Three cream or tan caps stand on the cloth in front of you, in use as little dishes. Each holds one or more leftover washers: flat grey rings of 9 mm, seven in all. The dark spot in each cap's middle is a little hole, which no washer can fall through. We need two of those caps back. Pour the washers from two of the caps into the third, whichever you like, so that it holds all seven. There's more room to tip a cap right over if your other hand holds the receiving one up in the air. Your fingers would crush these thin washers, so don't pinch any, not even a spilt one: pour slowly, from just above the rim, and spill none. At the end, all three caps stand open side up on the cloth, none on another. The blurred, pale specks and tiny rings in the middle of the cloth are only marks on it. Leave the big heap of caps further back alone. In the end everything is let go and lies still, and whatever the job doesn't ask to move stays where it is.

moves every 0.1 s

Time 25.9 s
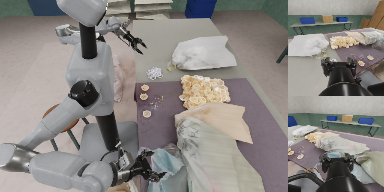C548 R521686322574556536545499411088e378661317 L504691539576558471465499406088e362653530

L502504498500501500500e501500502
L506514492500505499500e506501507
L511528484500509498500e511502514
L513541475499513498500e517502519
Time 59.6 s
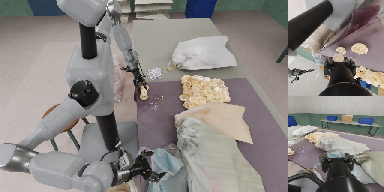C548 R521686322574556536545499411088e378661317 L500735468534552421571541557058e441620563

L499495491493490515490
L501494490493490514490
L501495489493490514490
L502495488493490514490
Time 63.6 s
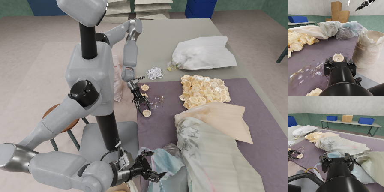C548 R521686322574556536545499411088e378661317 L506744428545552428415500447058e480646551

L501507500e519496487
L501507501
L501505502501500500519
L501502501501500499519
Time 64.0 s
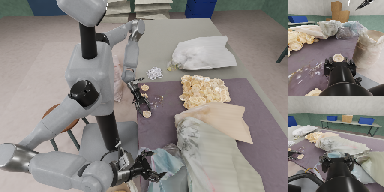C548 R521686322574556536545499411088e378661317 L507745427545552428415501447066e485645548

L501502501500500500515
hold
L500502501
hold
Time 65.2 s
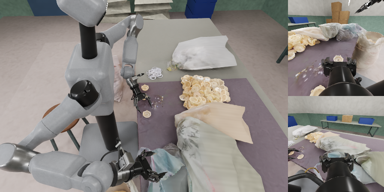C548 R521686322574556536545499411088e378661317 L505738430545553428415501447087e481637550

L498484503
L499490502
L499495500
hold
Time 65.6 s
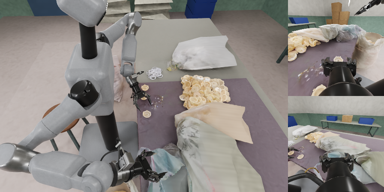C548 R521686322574556536545499411088e378661317 L505735431545553428415500447087e478634552

hold
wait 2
L485494507501501500500e485495509
L458479513e457490523
L452472510499499501500e449491525
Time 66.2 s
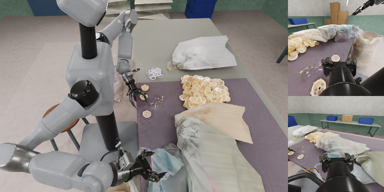C548 R521686322574556536545499411088e378661317 L495730434545553428415502448087e470632556

L472481502e471496513
L493494500
hold
hold
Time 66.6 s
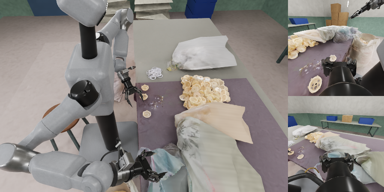C548 R521686322574556536545499411088e378661317 L491727434545553428415500447087e464631559

hold
hold
hold
hold
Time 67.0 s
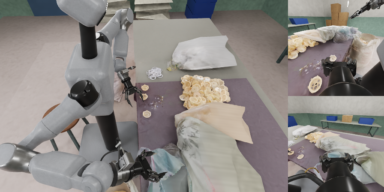C548 R521686322574556536545499411088e378661317 L491727434545552428415500447087e464631559

hold
hold
hold
hold
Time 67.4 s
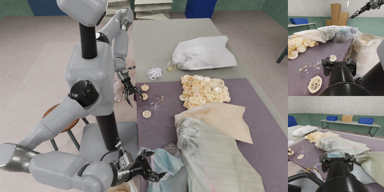C548 R521686322574556536545499411088e378661317 L491727434545552428415500447087e464631559

hold
hold
hold
hold
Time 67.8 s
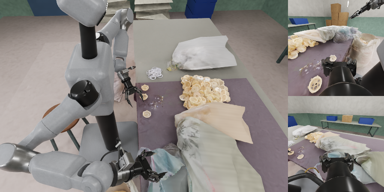C548 R521686322574556536545499411088e378661317 L491727434545552428415500447087e464631559

done
